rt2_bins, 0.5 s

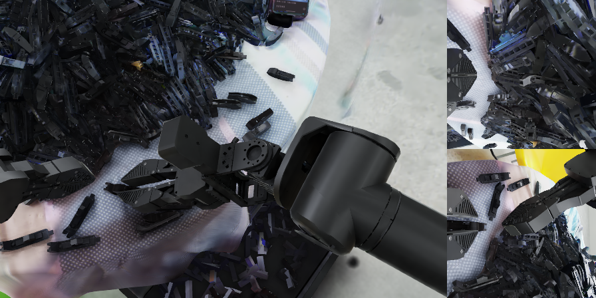R 482 204 31, 11 81 -58, 99 -13 0, 19. L 494 272 57, 45 -50 -75, 50 -55 67, 0. Camera 225 63 650, 47 -1 -89, -1 -100 0

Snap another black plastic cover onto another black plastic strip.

0 114 83 155 124 130 127 210 134 115 137 131 125 121 198
